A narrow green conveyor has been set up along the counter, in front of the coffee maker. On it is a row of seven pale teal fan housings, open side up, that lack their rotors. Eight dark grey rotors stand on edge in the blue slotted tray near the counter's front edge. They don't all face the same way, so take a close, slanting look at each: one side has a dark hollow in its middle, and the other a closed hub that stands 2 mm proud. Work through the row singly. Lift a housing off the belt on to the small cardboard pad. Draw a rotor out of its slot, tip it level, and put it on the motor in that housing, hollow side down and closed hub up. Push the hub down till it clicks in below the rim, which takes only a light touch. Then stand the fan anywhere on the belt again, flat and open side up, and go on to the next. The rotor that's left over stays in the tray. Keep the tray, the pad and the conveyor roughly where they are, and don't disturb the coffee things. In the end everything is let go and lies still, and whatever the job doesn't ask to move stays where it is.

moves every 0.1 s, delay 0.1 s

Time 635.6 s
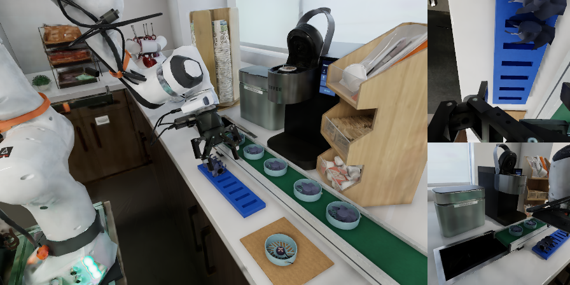C529 R498606405525588460586498550080e410476369

R483516527499503503500
R490525513499503504500
R494530504499502504500
R497532501499501503500
R499525502
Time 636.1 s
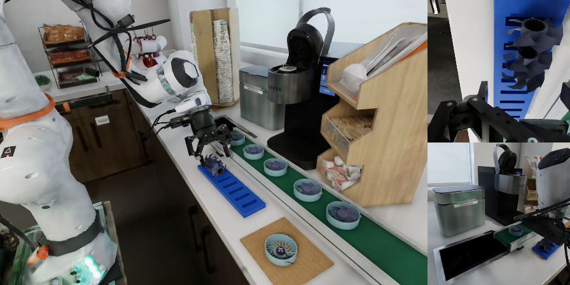C529 R492611414524588458587499549080e416477372

R500518502
R501510502
R501504501
R501502501
hold
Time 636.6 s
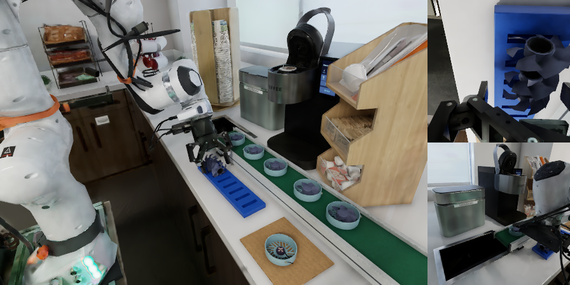C529 R492617415523588458588500548080e422478374

hold
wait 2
R500501499500500500460
R500501500500500500460
R499501500500500500460
R499500500500500500460
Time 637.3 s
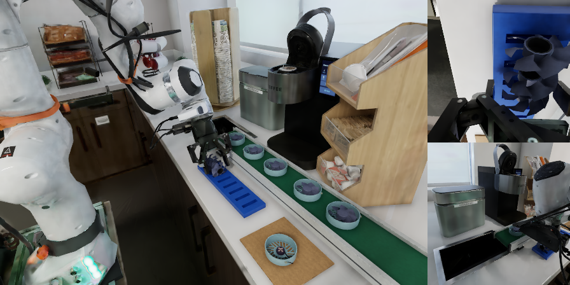C529 R492617415523588458588500548062e422478374

R499500501500500500460
R499500500500500500460
R499497500500500500460
R499494500500500500460
R499481500
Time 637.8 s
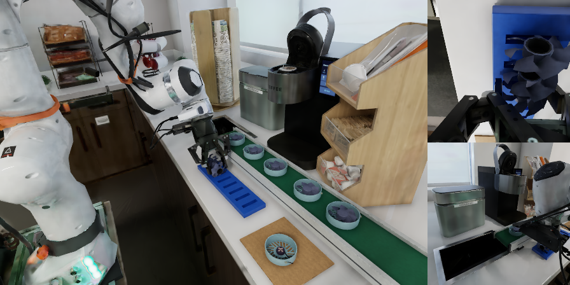C529 R492617415523588458588500548050e422478374

R499468500
R499456497501500501490
R499448493501499502490
R503456479507499505490
R507469466513499508490
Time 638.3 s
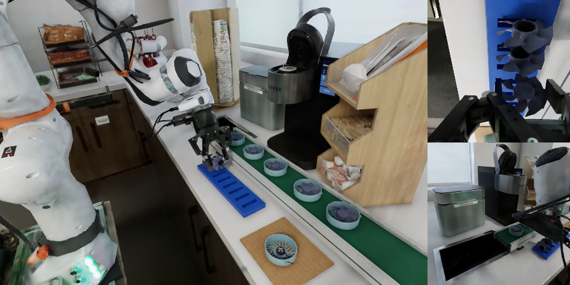C529 R494608416522589461588499548050e416476371

R514485447522498513490
R518497434529497515490
R522502425534497517490
R523504425536498517490
R515502449527498511490
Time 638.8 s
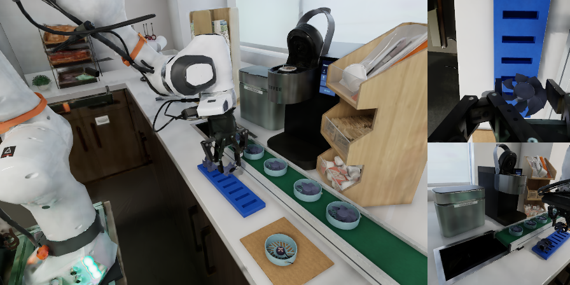C529 R502605396504599490588501547050e409475362

R517503453528497511490
R521504454530497514490
R527506446535496518490
R536506437537497519490
R542508434538497519490
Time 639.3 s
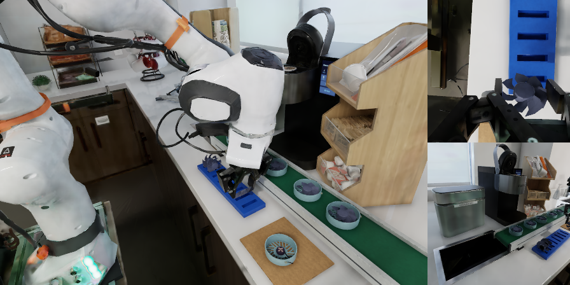C529 R508606373486595528588499547050e419477356

R545510435539497520490
R545512442536496519490
R545514448534496517490
R537514464527496513490
R530512477522496510490
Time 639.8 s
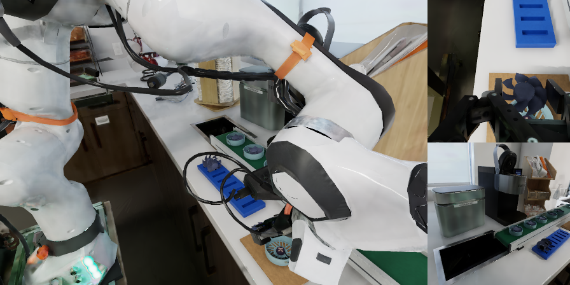C529 R518608347467569564589500545050e453491352

R521508492515497506490e542547484
R515503503511497503490
R510500507508498501490
R506498508507499501490
R504497507506500500490
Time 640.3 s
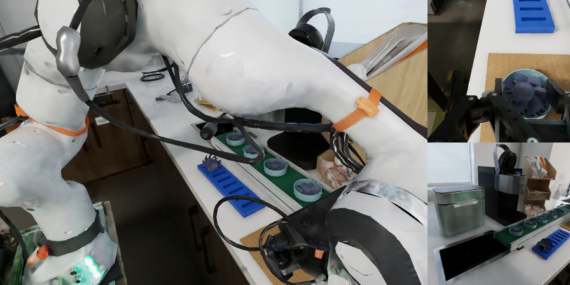C529 R522614341459558571588503548050e469506346

R503496507506500499490
R504494507506500499490
R504494507506501499490
R504494507506501499490
R504494506506501498490
R505494506505501498490
R504494504505500499490
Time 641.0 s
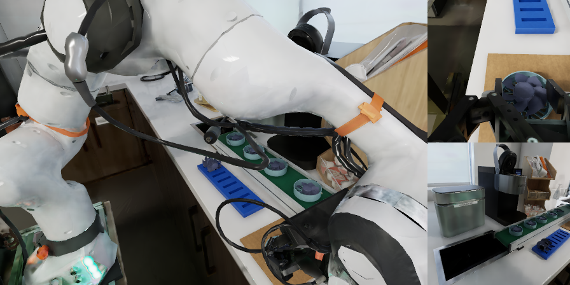C529 R522615342459556572588503548050e470508346

R503495502503500499490
R502497501
hold
hold
hold
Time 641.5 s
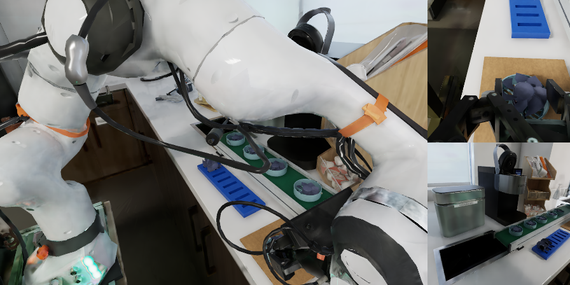C529 R523613343460554574588500548050e470508345

hold
R500497501
R500494501
R500487501
R499481501
R500482499
R500484497
R502488490
R505492484
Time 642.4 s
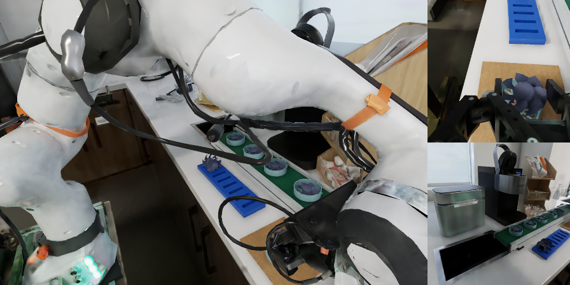C529 R524610343460554574587499549050e469508345

R505495484
R504498485
R502501490498500502490
R501502494498500503490
R500502497498500503490
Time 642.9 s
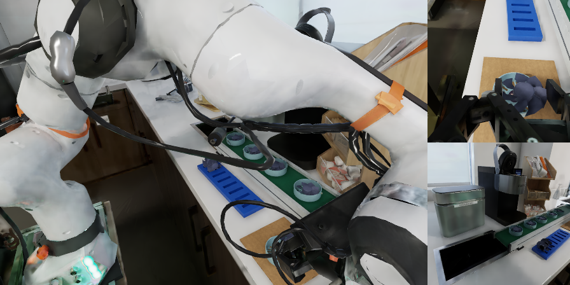C529 R526608338461554575588497548050e470508343

R499501498498500502490
hold
hold
hold
hold
hold
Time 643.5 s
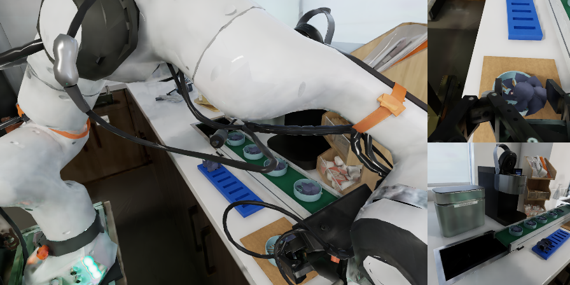C529 R526608338461554574588499548050e470509343

hold
hold
hold
hold
hold
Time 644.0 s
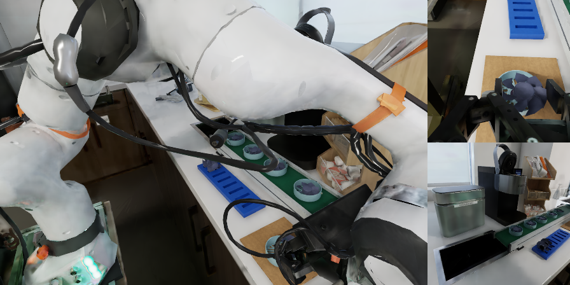C529 R526608338460554574588500548050e470509343

R500501503
R499501506
R497504511500500498490
R494506516499500497490
R493509514499500498490
R491510512
R491510508500501499490
R491510505501501499490
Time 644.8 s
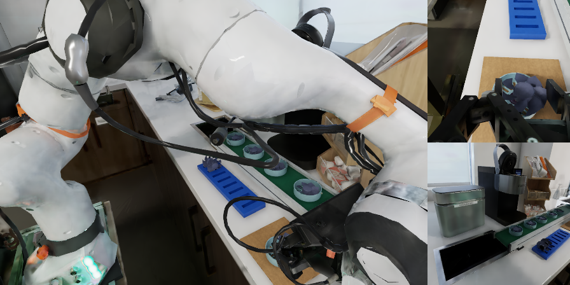C529 R525611341459555573587501549050e470509345

R493508504
R494507503
R496506503
R497505503
R498505502
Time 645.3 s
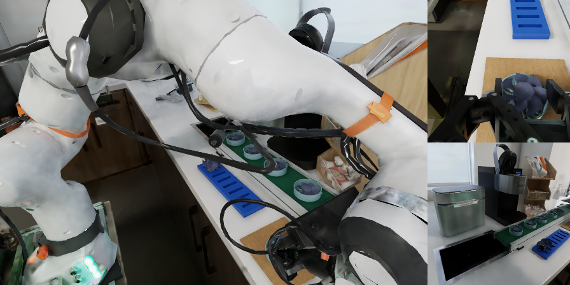C529 R523612341458554573588502548050e470509345

R498504502
R498503503
R499501503
R500499504
R501497503
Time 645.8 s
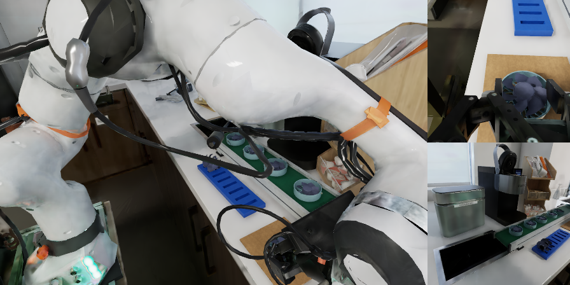C529 R522614341459554573587501549050e470509345

R501496502
R501497501
hold
hold
hold
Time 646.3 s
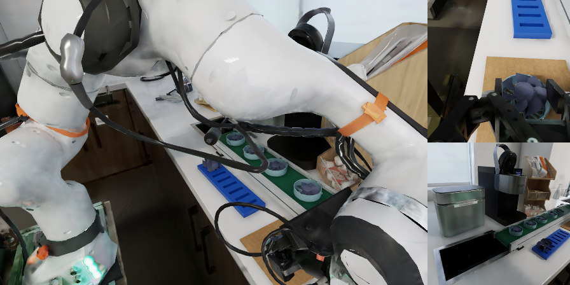C529 R522613342460555573587500549050e469508345

hold
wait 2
R501502500500500501514
R501503500500500501514
R501503500500500501514
R501503500500500501507
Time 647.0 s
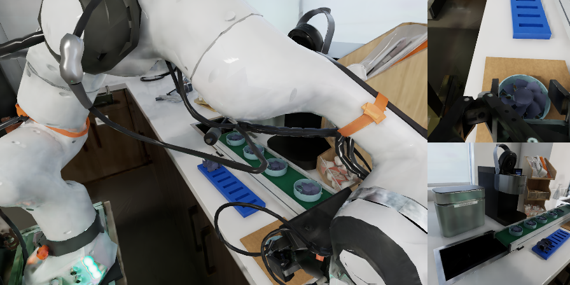C529 R523613342460555574588499548061e469508345

R501500500
R501497499
R501491499498500501500
R501486499497500500500
R502487499489500495500
R502489498480500491500
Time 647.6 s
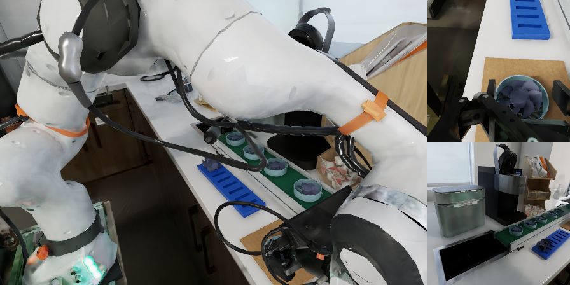C529 R523612342461556573588499548064e468506346

R498492499471500487460
R494492500465499484460
R491492502462500482460
R488492503462500480460
R486493503463500480467
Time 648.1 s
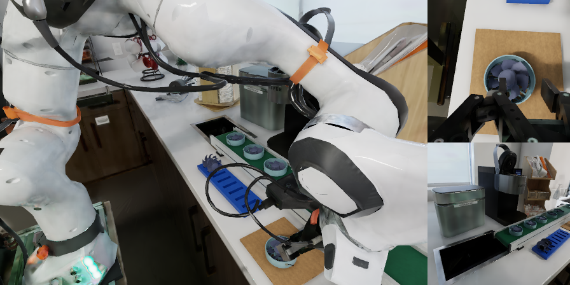C529 R528613340475586545587500548037e455492355

R485493502464500479476
R486494501470500482486
R488493502477500485500
R489495500486500490500
R492497497493501494500
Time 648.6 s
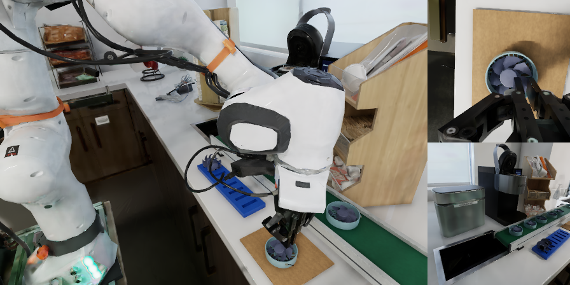C529 R527613341496600505587501549008e434480359

R494501495497501497500
R495503493
R496505493
R497507494
R496508495
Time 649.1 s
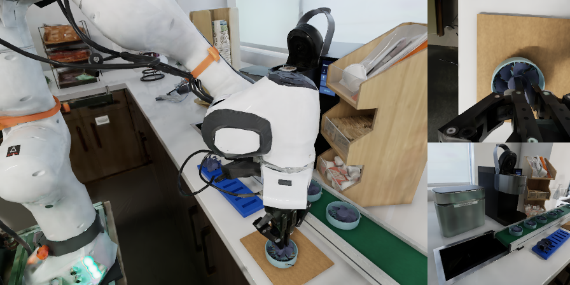C529 R524615342500600502588499548008e431479358

R495509495
R494509496
R495508496
R496507496
R496507496
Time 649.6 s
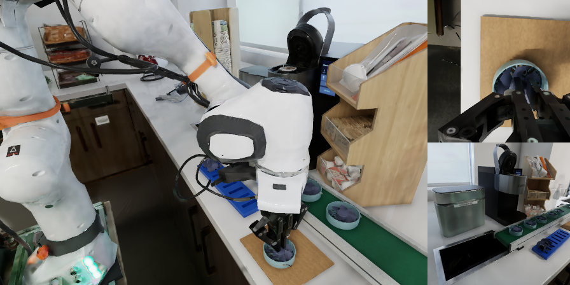C529 R523617342501600501588499548008e431479358

R496507496
R496507496
R496507496
R496507496
R498501495
R499495495
R501487495
R504479494
R504481494495500500540
R505484493492500498540
R505491493486500493540
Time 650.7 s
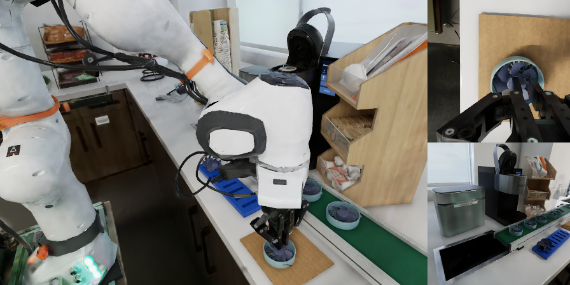C529 R524614341502600499588498548016e429478357

R506497494481500488540
R506501496479500486540
R504502499480500485540
R503500499485501488535
R503498497490501492526
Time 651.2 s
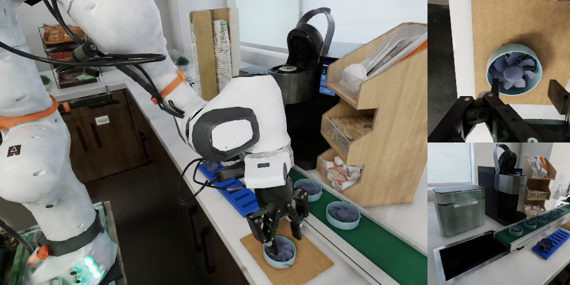C529 R526615340516596476587498549061e427478357

R504495494494501495517
R504493493496501497508
R504494492497500498500
R504494492
R503494492
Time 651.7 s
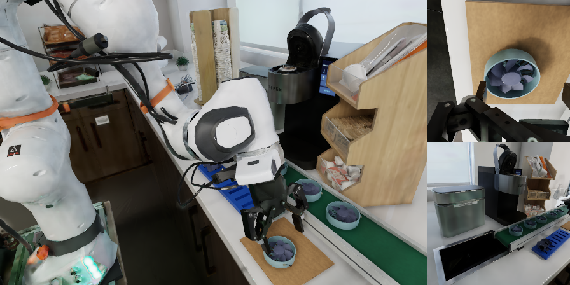C529 R526615341521593470588496548083e427478357

R503494493
R503495495
R502497497
R502499498
hold
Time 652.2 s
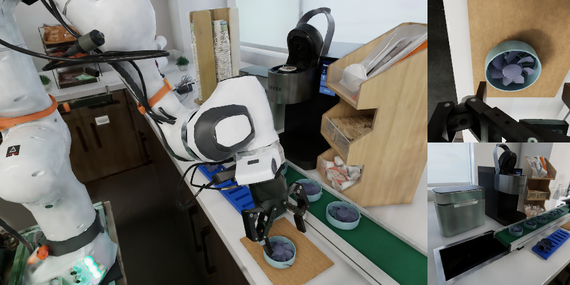C529 R527614339522593470587495549083e426478356

hold
hold
hold
hold
hold
hold
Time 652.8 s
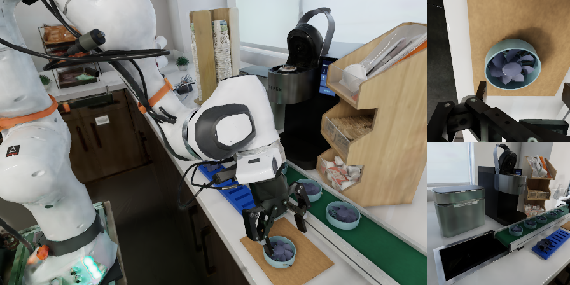C529 R527614339522592469587496549083e427478356

R499503500
R498504500500500501500
R495509501501500503500
R492515501501500504500
R489519502501500505500
R487522502502500505500
R488519503502500504500
